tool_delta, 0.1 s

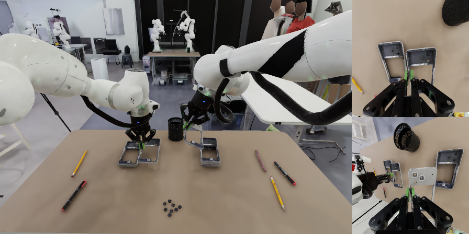R 46 413 712, -42 91 6, 91 42 -6, 5. L -153 526 732, -2 100 2, 100 2 -2, 5. Camera 585, 0 46 89, 100 0 0

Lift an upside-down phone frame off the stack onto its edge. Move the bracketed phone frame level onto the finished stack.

R496493497504500500495 L509493499500500500495
